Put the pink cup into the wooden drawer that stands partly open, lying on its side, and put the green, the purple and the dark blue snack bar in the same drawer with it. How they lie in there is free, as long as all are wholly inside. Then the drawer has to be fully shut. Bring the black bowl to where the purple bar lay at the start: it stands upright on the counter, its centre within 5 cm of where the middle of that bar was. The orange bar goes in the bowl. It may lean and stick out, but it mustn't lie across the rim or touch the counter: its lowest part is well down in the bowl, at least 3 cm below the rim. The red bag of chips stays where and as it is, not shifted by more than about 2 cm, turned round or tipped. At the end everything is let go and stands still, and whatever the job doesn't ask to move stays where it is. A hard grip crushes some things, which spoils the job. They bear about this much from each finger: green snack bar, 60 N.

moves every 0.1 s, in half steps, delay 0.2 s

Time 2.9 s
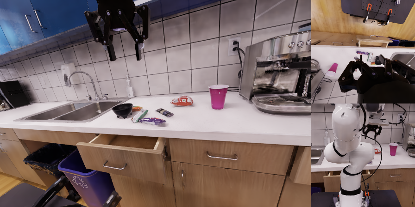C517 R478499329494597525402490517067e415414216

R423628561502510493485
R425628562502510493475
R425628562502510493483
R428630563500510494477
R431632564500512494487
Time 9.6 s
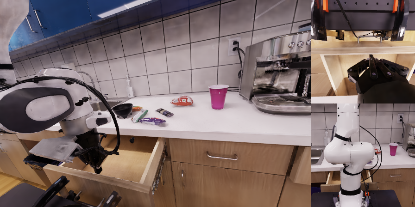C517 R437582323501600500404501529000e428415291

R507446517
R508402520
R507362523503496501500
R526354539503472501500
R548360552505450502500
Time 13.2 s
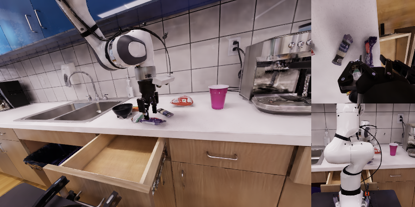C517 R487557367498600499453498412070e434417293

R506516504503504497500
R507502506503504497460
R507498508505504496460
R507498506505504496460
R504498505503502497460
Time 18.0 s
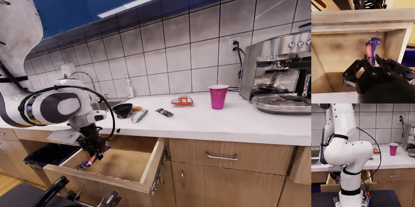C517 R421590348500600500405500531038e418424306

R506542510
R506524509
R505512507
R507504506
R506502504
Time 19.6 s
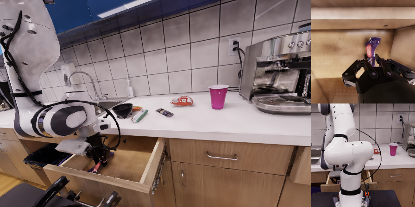C517 R421600350500600500404500528038e419433315

R499500498500500500508
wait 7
R499470498
R499440498
R499390498
R501348497
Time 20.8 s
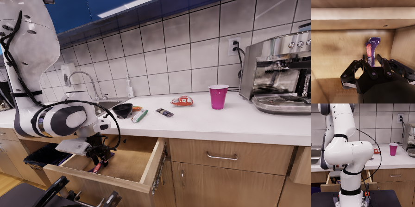C517 R421600350500600500404500529051e419432313

R503318497
R501304491
R514310499
R533320506502504499500
R567354527502508499500
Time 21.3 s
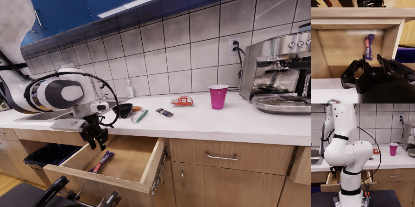C517 R423577353500600499404501527051e418417296

R593384545502510499500
R612416566502510499500
R626440579499506498500
R633454587
R635462593497504499500
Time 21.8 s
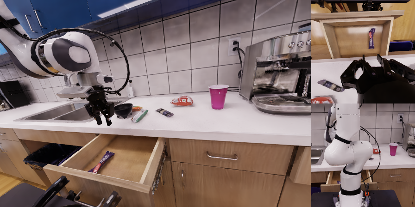C517 R437552360499600501405499532051e422408276

R630472595
R625480595497504499500
R597500578497502499514
R570518563497502499514
R538522543497500499512
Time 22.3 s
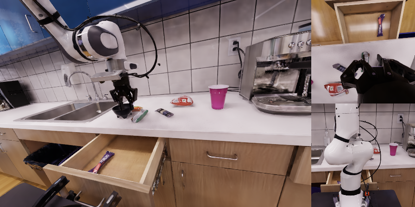C517 R461544374500600501406499535052e426411283

R519518527
R509508518
R505500513
R504496511
R502496510
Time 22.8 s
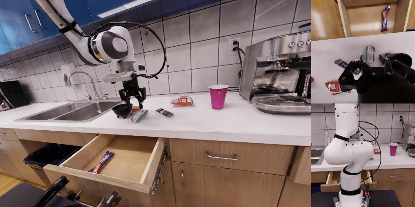C517 R467547379501600500407501536065e427414291

R503498507
R502500506
R503502503
hold
hold
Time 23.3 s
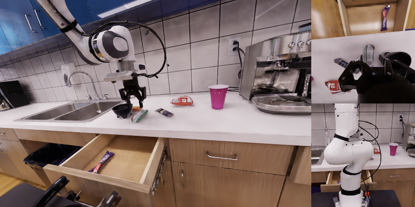C517 R468546381500600500406500535065e427414291

hold
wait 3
R496528500
R494558500
R496580500
R497592503
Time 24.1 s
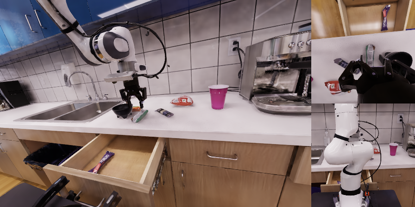C517 R468548380500600500406500535065e427415293

R498582505
R498568505
R500540506
R501518508
R502504510504500500460
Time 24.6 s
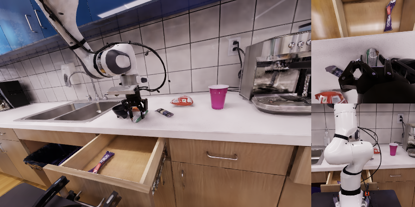C517 R467562380500600498406501535065e428420300

R502498510504500500460
R500500506504500500460
R499500503502500499460
R497502499502500499460
R497502497500500500460
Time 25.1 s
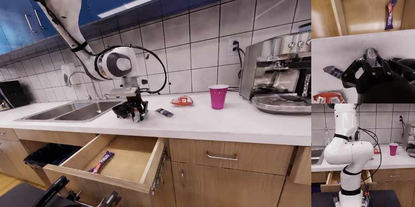C517 R468563381500600500406500535046e428421302

R499502496500500500460
R500502494
R500502496
R500502496
R500502496
R500502496
R500502496
R500502496
R500502496
R500502496
R500502496
R500502496
R500502496
R500472496
R500442496
R497394493
R493350488
R470340458
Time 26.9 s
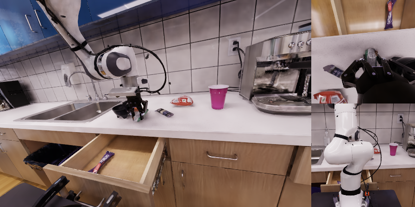C517 R468561382500600501406500535046e428420299

R446346429497500499490
R415398394
R397446369497498499490
R387484355
R386504354497498499490
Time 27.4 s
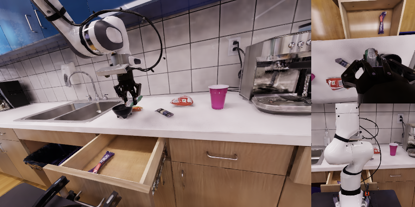C517 R460538372500600501405499532046e426410279

R389514359
R391518365503498497490
R404544381
R414568396506498498490
R440604429
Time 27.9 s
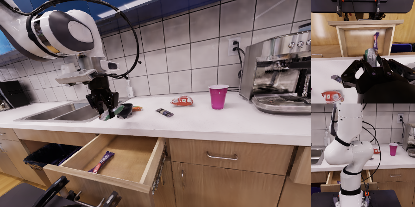C517 R440544347500600498404500529046e424405262

R462628459
R481642486
R494650502
R503648512494500496490
R504644516494498496490
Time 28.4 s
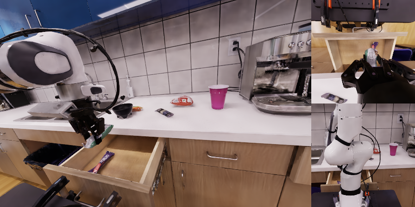C517 R432562336499600503404498529046e423407268

R504640520495498498490
R506638521
R507622523
R504608522
R502586523
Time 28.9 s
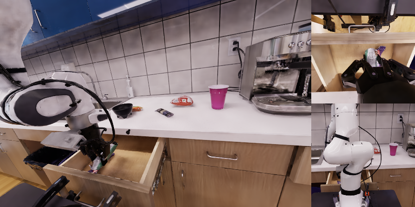C517 R432586335501600501404501529046e423419298

R500570522
R500546522
R500528522
R500514522
R501506519
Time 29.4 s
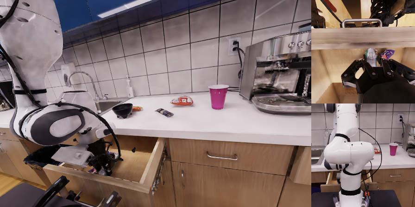C517 R433599335501600499404501529046e429431312

R500504517
R501504514
R501504513
R500504506
R499504503
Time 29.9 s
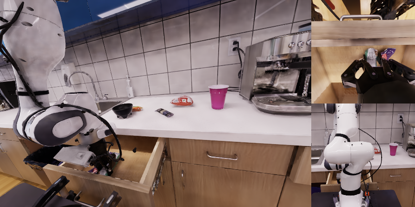C517 R433600337501600500404500529046e429432313

hold
hold
hold
hold
hold
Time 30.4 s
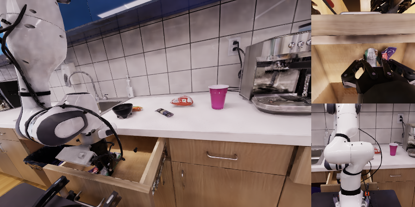C517 R433600338500600500404500529046e429433314

R499498498500500500514
R500498500500500500513
R500498500500500500513
R500498500500500500508
hold
hold
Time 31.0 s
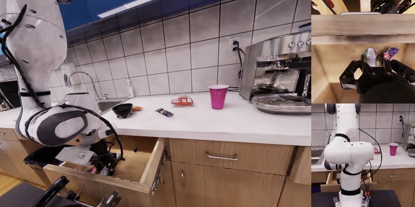C517 R432601338500600500404500528059e429433314

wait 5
R502466499
R502434499
R502384499
R502344495
R500316494
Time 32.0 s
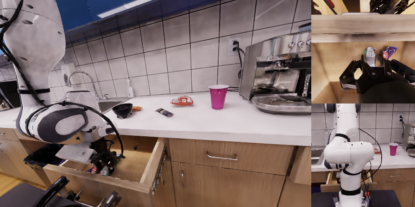C517 R433598339499600500404500529059e428429310

R493304492
R507316508503492501500
R526334522503486503500
R564378548504478505500
R591416574503470503500
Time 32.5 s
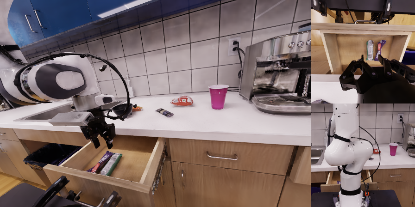C517 R438568342502600498403502523059e422410283

R612452593503462501500
R625476605499458498500
R631490614497456499506
R633500619497454497506
R635504623497454497506
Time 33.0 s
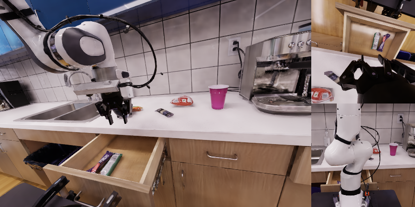C517 R456551354499600502400499504059e426407272

R635506625497454497500
R632506628497454499500
R629506632498454501500
R622506630498454501500
R618508630498456501500
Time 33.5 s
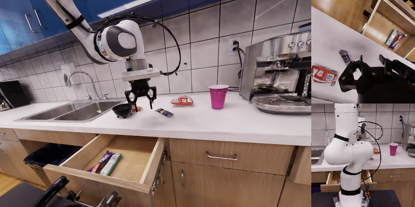C517 R482546372501600501403501476065e430414289

R592512612498464501500
R569516598501470502500
R534520575501480502500
R509520556501488504500
R495520543503494503500
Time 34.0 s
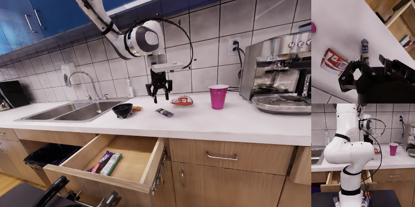C517 R504544387502600499411501454065e437424303

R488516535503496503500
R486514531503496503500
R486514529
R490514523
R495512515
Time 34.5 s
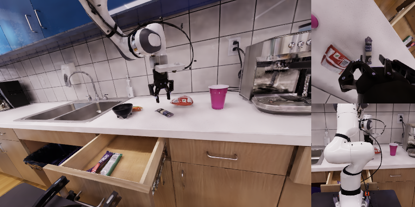C517 R504545390501600499412500452065e438427306

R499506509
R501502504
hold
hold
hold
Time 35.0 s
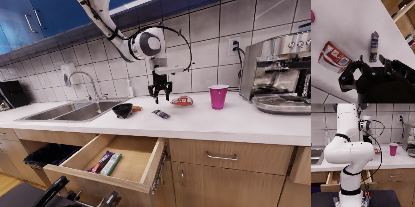C517 R503547393500600500413500451065e439429308

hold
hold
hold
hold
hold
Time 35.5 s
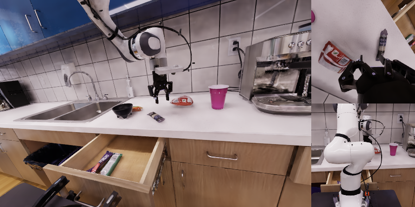C517 R503547393500600500413500451065e438428307

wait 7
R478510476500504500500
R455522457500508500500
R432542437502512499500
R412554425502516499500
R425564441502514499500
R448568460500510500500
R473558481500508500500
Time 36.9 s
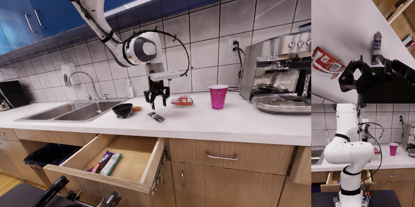C517 R496553385500600500411500454065e436426305

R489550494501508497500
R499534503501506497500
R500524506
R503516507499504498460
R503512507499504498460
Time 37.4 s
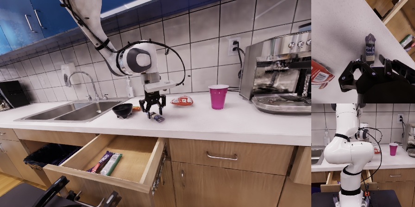C517 R491562380499600500410499455065e435425305

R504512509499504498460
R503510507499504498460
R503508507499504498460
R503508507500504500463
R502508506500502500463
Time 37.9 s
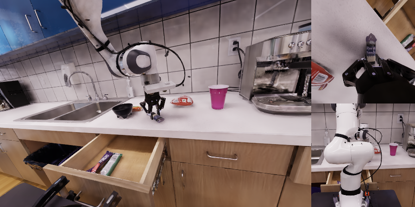C517 R491563381500600500410500456037e435426306

R501506504500500500463
R501506502
R501506502
R501506502
R501506502
R500506500
R500506500
R500506500
R500506500
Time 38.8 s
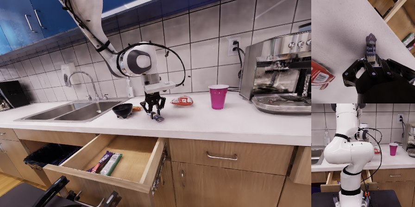C517 R491563382500600501410500457037e435426305

R499506498
R499506498
R499506498
R499506498
R499476498
R499444498
R491394493
R478350483
R437340456
R399350430
R361398404498496501490
R337440386496494501490
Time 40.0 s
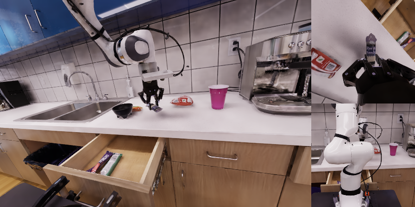C517 R488545383501600501409501458037e432419297

R329468376497494503490
R331480377499494503490
R335482382503494501490
R339482385504494500490
R341490386504494500490
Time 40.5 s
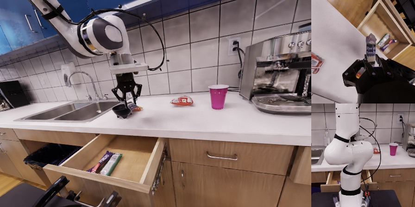C517 R462541370500600498410500456037e426409279

R345498389504494500490
R367540402504494500490
R391576414504496500490
R434618436
R465644454
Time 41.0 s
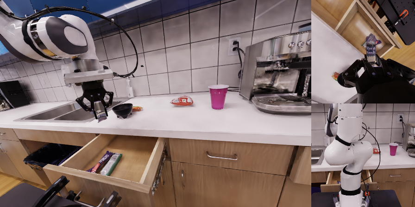C517 R434544355500600500411500454037e423406266

R485654474
R496658484
R501648491497492497490
R503638497497492497490
R507616502497492499490
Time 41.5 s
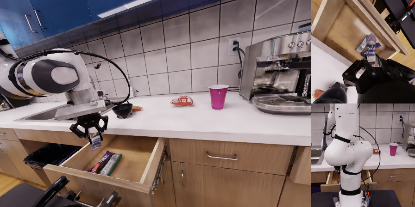C517 R427570348499600502410500456037e419411284

R509596505498492501490
R510572505498494501490
R509554505500494500490
R509530505501494502490
R506510504503492501490
